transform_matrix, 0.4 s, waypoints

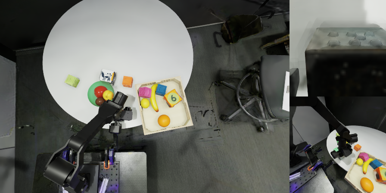R 320 -155 43, -1 0 -100, -100 6 1, 69. Camera 262 -305 870, 21 0 -98, 0 -100 0
matrix: -0.060 -0.998 -0.015 0.320 -0.998 0.060 0.001 -0.155 0.000 0.015 -1.000 0.043; gripper: 0.069

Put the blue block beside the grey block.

matrix: -0.062 -0.998 -0.001 0.327 -0.998 0.062 -0.021 -0.164 0.021 -0.001 -1.000 0.086
